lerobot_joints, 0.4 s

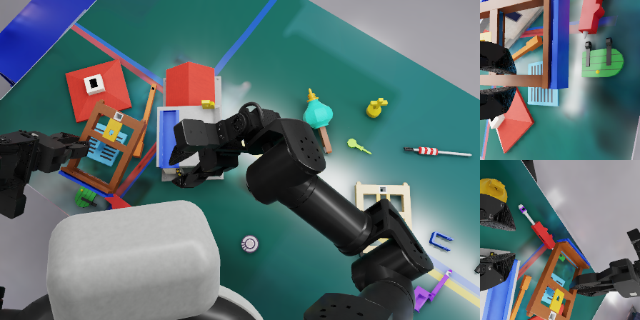R joints -31 -30 44 -126 9 49 80, 328 41 179, -15 66 -74, 96 26 4, 32. L joints -10 77 -24 -123 -88 -47 -23, 405 272 101, 45 -25 -85, 40 91 -6, 16. Camera 78 -111 1114, 29 2 -96, 6 -100 0
{"right_j1.pos": -31.2, "right_j2.pos": -29.9, "right_j3.pos": 43.7, "right_j4.pos": -126.0, "right_j5.pos": 9.3, "right_j6.pos": 49.4, "right_j7.pos": 80.0, "right_grip.pos": 34, "left_j1.pos": -9.7, "left_j2.pos": 77.1, "left_j3.pos": -23.5, "left_j4.pos": -123.2, "left_j5.pos": -88.4, "left_j6.pos": -47.0, "left_j7.pos": -23.0, "left_grip.pos": 17}

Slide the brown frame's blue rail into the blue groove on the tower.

{"right_j1.pos": -40.8, "right_j2.pos": -20.9, "right_j3.pos": 53.6, "right_j4.pos": -111.3, "right_j5.pos": 10.2, "right_j6.pos": 39.9, "right_j7.pos": 84.9, "right_grip.pos": 34, "left_j1.pos": -16.1, "left_j2.pos": 73.1, "left_j3.pos": -26.3, "left_j4.pos": -124.8, "left_j5.pos": -100.6, "left_j6.pos": -53.9, "left_j7.pos": -10.9, "left_grip.pos": 0}
